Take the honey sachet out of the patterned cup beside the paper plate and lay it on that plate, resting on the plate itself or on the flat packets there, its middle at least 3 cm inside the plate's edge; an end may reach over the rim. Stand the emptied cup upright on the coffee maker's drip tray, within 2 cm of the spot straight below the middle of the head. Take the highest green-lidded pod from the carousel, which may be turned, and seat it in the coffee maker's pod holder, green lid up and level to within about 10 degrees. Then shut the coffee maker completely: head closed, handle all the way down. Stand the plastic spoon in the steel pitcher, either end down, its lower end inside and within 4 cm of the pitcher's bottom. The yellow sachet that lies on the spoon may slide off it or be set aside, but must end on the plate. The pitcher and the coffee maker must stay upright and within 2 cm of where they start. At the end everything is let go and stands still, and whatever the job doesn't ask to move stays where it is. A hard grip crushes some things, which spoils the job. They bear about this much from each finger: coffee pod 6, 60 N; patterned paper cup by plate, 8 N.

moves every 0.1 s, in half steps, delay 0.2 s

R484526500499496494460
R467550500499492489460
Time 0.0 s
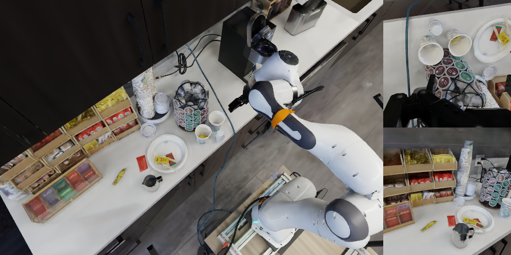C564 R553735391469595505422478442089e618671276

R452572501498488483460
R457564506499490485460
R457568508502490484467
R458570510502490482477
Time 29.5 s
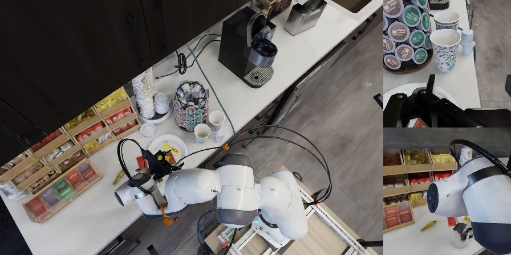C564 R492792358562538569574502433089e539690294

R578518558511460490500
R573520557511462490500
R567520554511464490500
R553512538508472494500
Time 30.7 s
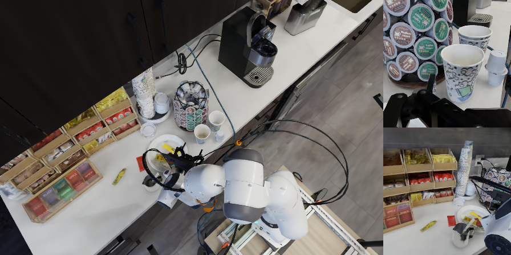C564 R509803376537522590592502462089e544685296

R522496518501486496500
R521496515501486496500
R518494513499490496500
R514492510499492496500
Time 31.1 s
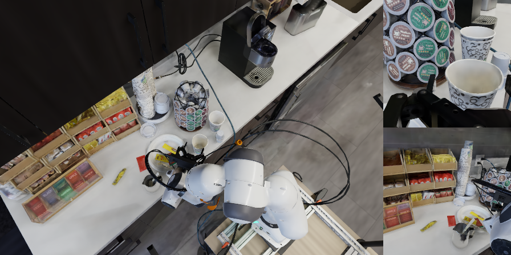C564 R511804378534521592594502465089e544685296

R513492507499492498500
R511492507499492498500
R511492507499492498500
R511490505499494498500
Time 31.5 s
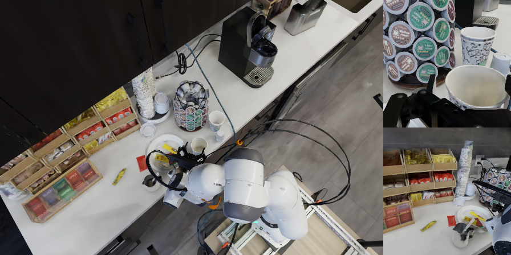C564 R511804378533520592594501466089e544685296

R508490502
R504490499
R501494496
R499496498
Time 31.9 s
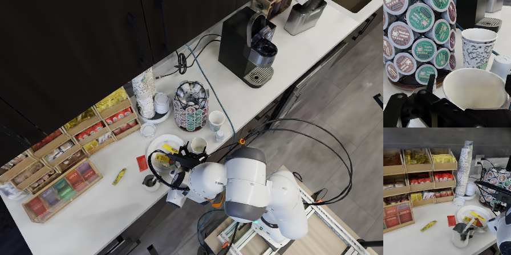C564 R513803379531521593595501469089e546684296

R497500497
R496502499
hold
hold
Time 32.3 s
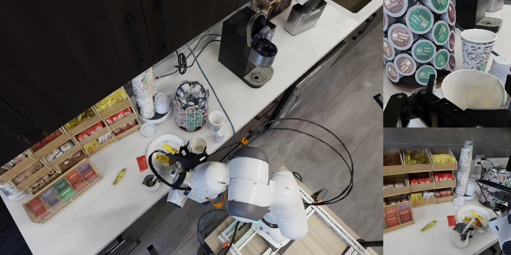C564 R513803379530521593595501469089e547683296

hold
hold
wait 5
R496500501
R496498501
